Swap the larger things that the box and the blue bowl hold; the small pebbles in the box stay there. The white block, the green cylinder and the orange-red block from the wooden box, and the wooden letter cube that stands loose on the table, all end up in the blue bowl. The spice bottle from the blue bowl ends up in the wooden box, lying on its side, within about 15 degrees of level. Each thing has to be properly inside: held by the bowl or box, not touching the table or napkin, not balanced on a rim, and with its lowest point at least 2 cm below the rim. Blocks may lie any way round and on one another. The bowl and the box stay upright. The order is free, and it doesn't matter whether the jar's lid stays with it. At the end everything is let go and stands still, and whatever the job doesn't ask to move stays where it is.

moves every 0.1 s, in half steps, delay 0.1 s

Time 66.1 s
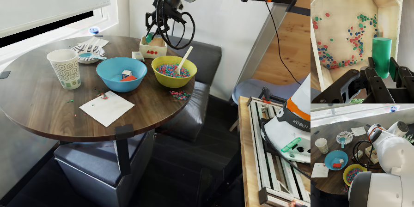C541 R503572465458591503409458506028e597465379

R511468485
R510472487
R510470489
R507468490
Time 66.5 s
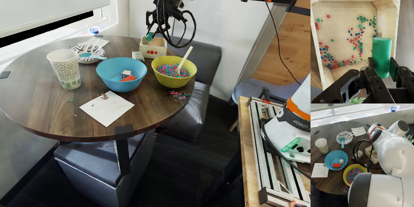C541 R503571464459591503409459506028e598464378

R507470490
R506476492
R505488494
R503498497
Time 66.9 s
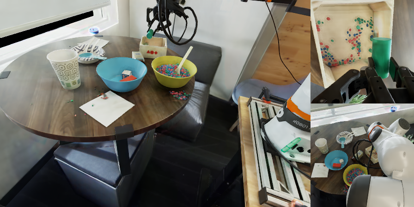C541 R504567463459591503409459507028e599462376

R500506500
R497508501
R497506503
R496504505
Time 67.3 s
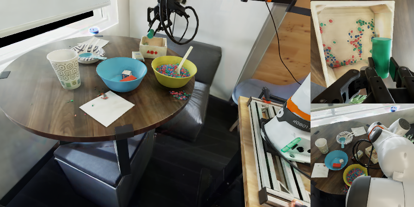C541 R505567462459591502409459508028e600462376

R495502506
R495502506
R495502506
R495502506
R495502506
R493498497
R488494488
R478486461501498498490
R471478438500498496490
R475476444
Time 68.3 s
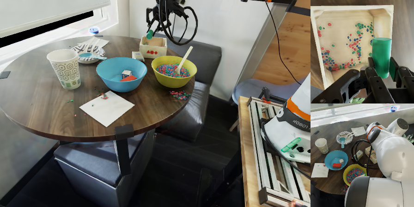C541 R503567460460592502409460507028e599462375

R478470433
R485468423499500497490
R487468413498500495490
R484470400499500493490
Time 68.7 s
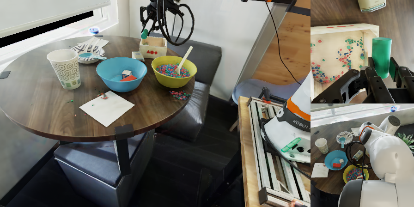C541 R497564451462592502408462506028e599461371

R484472396497500492490
R485476394496500489490
R486480392494498489490
R487484395495498487490
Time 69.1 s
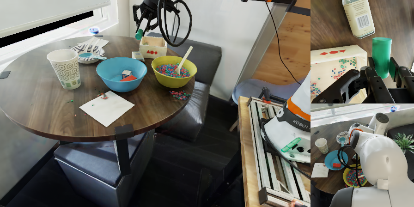C541 R492561438466594502406466505028e600458366

R487486395495498487490
R486490397495498487490
R486492397495498487490
R485494398495498487490
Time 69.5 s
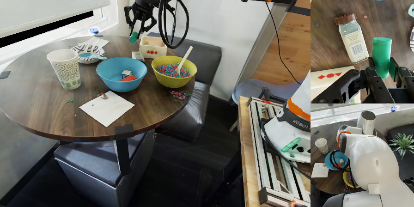C541 R487560424472596500404472505028e599457363

R484496400495498487490
R482498401495498487490
R478498404495498487490
R475502407496498489490
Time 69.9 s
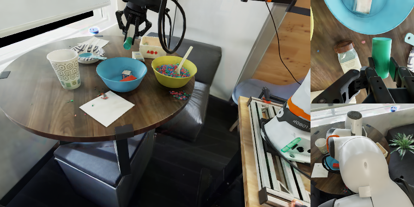C541 R483562409478598499403478504028e598457360

R472506408496498489490
R469512411496500489490
R466518412496500489490
R463524413495500491490
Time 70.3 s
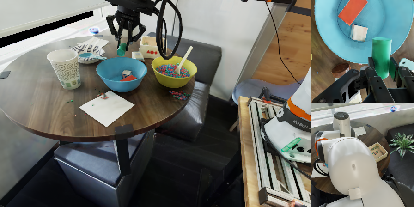C541 R479563395482598497402482503028e596458357

R465526413497498492490
R472544432496498494490
R481554451
R485560471
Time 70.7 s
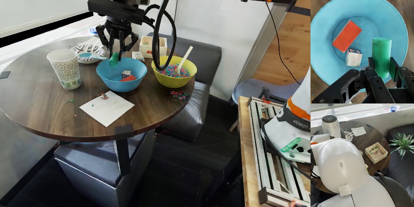C541 R475568382486599496401486503028e592460356

R484544486
R485538493
R486532496
R488528497
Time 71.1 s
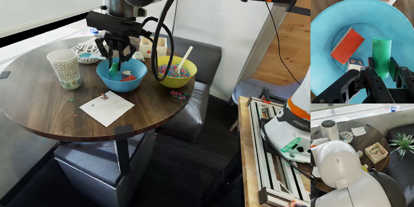C541 R474575380488599495401488503028e588462356

R490526498
R491520496
R493518497
R495516497
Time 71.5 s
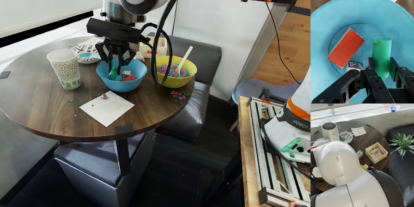C541 R474579381488599496401488503028e586463357

R496518498
R496516498
R496512498
R496508498
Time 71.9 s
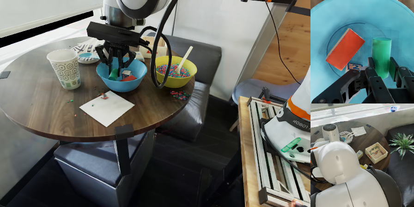C541 R474582381488599496401488503028e585464357

R498504499
hold
R499502497
hold
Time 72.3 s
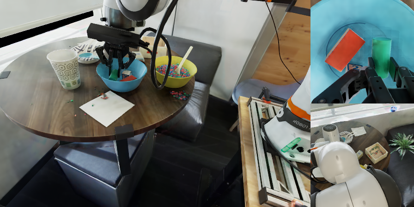C541 R473582381488599496401488503028e585464357

R499502497499500502514
R502502496499500502509
R502502496500500500509
hold
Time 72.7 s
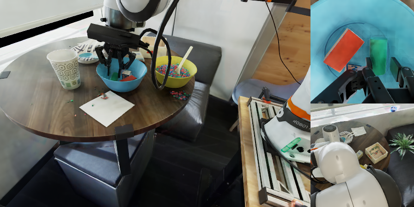C541 R473582381487599496401487503035e585464357

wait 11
R502488501
R504478502
R504450502
R507424503
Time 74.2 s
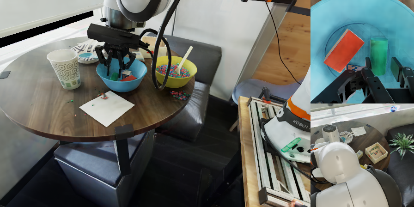C541 R473582381486599496401487503036e586464357

R521402525499496497500
R535390549499492493500
R545406569500486491500
R548428582501480489500
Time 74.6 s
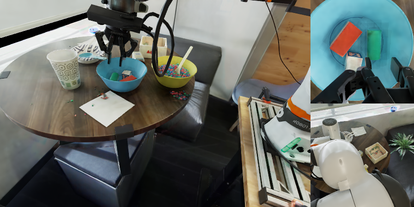C541 R475570385486599497401486503036e591461357

R548450582503476488500
R546472581502472486523
R544486580503468484523
R542492581503466484520
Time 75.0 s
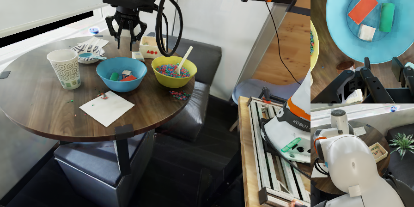C541 R482562397491600498401491494044e595458358

R541500583502470486511
R536508580501474487500
R531514576499478488500
R521514558498480490500
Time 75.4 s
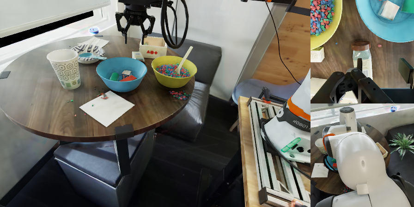C541 R490562410496600500402496482060e596459361

R513522543497484492500
R505526531498488495500
R502528523498490495500
R499528522497490497500
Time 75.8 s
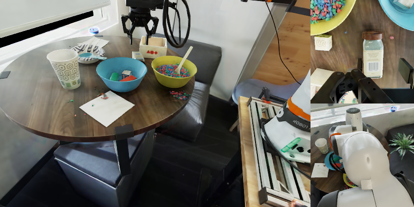C541 R493565416499600500402499478060e595460363

R497524521499490497500
R493520519498492499500
R490518517500492500500
R487518514499492502500
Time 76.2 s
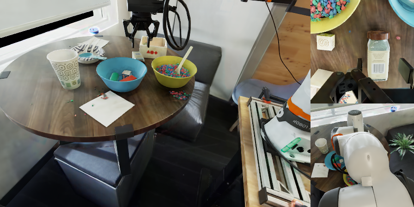C541 R495569417501600499403501477060e594461364

R488520512499492502500
R488520512499492502500
R489516510499494502500
R489510510499494502500
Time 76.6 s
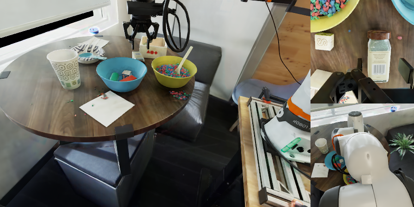C541 R495571418501600499403501477060e593461365

R490506508499494502500
R490504508499494502500
R490504508499494502500
R490504508499494502500
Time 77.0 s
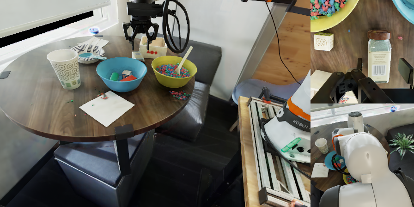C541 R495571418501600500403501476060e592462365

R490504508
R490502507
R490500502
R492500498
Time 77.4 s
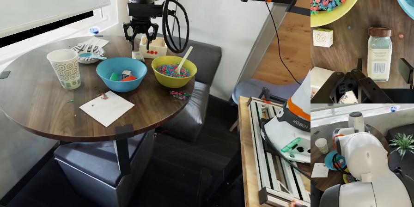C541 R494572420501600500403501474060e592462365

R495500496
R498498495
R500498496
R502498496
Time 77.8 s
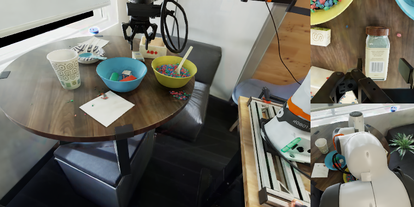C541 R493572419500600499403500474060e591462366

R503498497
R503500497
R503500497
R503500497
R503500497
R505500498
R504500500
R503506499
R503512499
R503532499
R502550501
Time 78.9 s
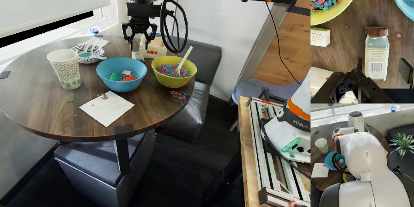C541 R493572419500600499403500474060e591463366

R499566502
R496572505
R493562506
R493546506
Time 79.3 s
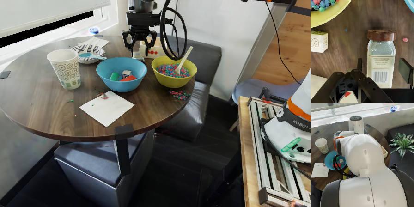C541 R494580419502600498403501474060e588465367

R494526504
R494512504
R496506505
R497504503
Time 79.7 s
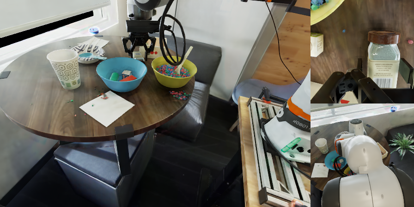C541 R493585419502600498403502474060e586467368

R497504503
R497506503
R497506503503498503460
R497506503503498503460
R497506501503498503460
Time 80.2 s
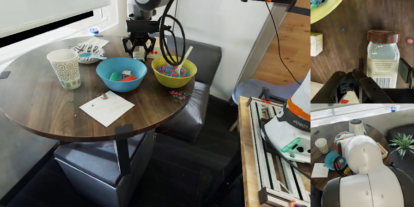C541 R493585420502600499403501474052e586467368

R500504500502500501460
R500502500502500501460
R500502500502500501460
R500502500502500501460
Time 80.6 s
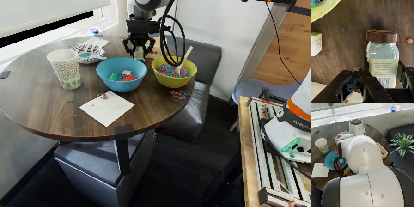C541 R493585420501600499403501474043e586467368

hold
hold
R503502499
R503502499
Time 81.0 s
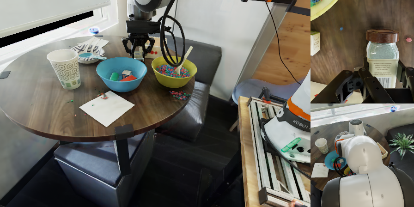C541 R492585420500600499403500474043e587466368

R503494499
R503486499
R503468499
R503448499
R504426500
R506406501
R509410500
R509420500
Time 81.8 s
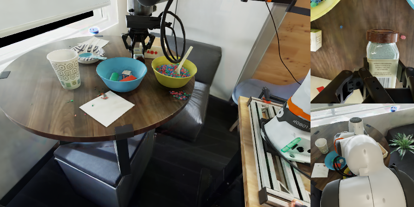C541 R492580420499600500404499474043e588465367

R507442499
R506460501
R505470503
R505474503
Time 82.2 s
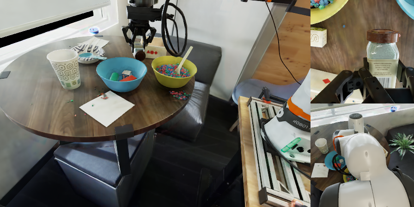C541 R492574419498600500404498474043e591463366

R505474503
R504476502
R504482502
R502490501
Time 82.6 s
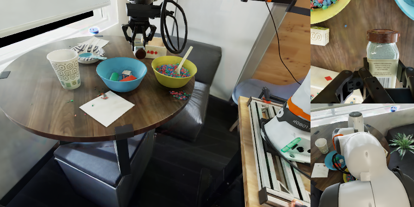C541 R493572420500600500404500473043e591463365

hold
hold
R502504501
hold
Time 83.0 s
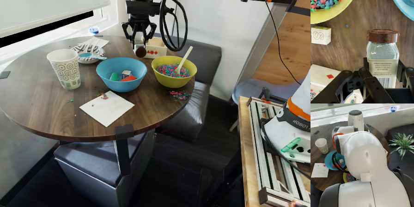C541 R493570420501600500404501474043e591462365

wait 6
R501492503
R502480505500502500490
R513466528500510500490
R526452549500516500490
R527452550499514502490
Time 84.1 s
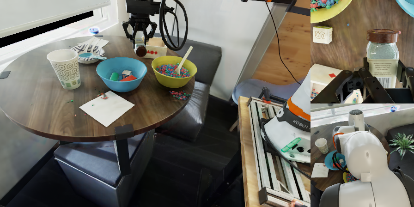C541 R494569422501600500403501477043e592462366

R534460560499516502490
R539472564499516502490
R542480572497518501490
R532486555497514501490
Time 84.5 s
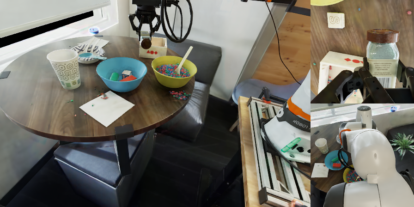C541 R500565432501600501401501485043e594462367

R529488557497516503490
R528490559497516503490
R530492564497518503490
R520494556494514504490
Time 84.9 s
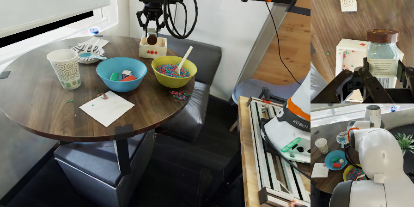C541 R507564442502600502400502493043e595462369

R514498551494512504490
R508500544494510504490
R505502537496508505490
R502502534496506505490
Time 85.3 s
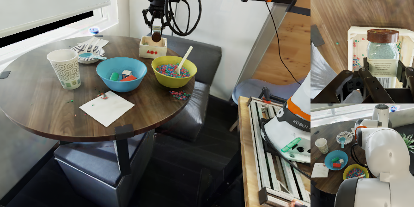C541 R512564450502600501400502500043e596462372

R498500528496504505490
R496500522496502505490
R491500515496500505490
R489504510496500505490
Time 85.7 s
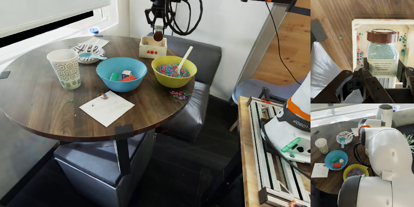C541 R514564454502600502400502503043e596463373

R487510505496498505490
R487514505496498505490
R487516505496498505490
R486512507496498505490
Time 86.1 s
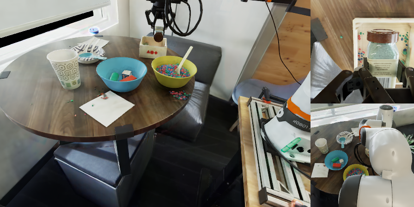C541 R514566455503600501400503503043e595463374

R486508507497498505490
R483502508497498505490
R483498508497498507490
R483498508497498507490
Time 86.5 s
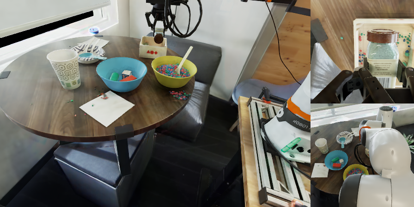C541 R515567455503600501400503503043e595464374

R484498506497498507490
R486500507497496505490
R491500505
R494502504
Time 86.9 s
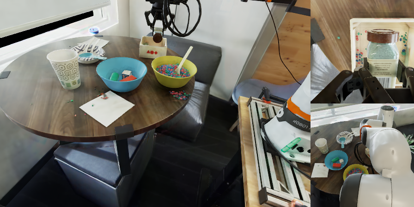C541 R513567455501600499400501503043e594464375

hold
hold
hold
hold
